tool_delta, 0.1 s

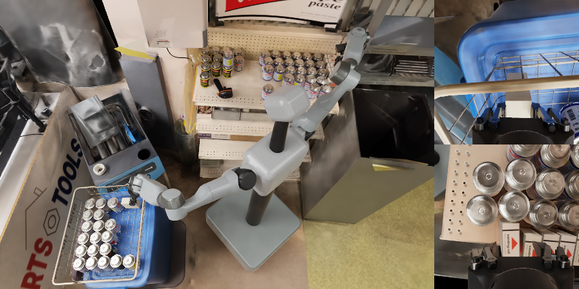R 724 1357 1317, 1 99 12, -8 -12 99, 65. L -513 1724 628, -35 94 -1, -5 -3 -100, 39. Camera 1503, 0 86 51, 100 0 0

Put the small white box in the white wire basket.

R500500500500500500499 L502499505500500500461
